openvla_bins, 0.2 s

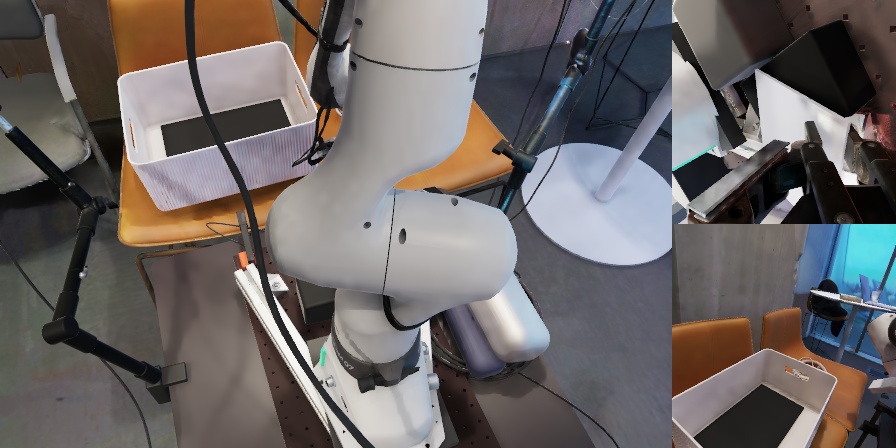R 82 26 978, 0 99 11, 28 -11 95, 21. Camera 940, 0 -58 -81

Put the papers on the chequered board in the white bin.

122 120 99 127 125 122 0
